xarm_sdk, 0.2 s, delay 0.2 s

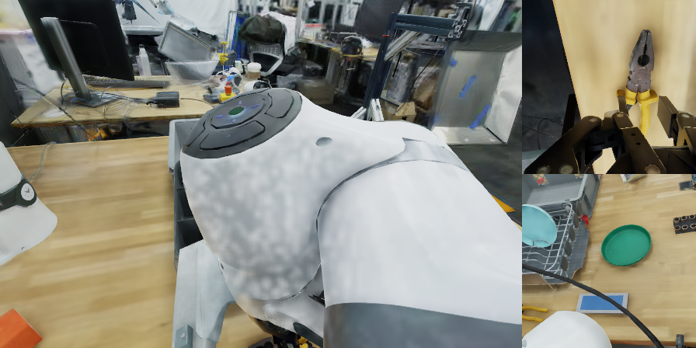R 268 451 91, 4 -20 -98, 100 -5 5, 34. Camera 125 539 480, 79 -20 -58, -21 -98 5
arm.set_servo_cartesian([268.1, 451.2, 90.8, 177.2, 11.6, 86.7])
arm.set_gripper_position(331)

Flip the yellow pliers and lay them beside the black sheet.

arm.set_servo_cartesian([269.1, 466.0, 79.8, 177.0, 10.0, 84.9])
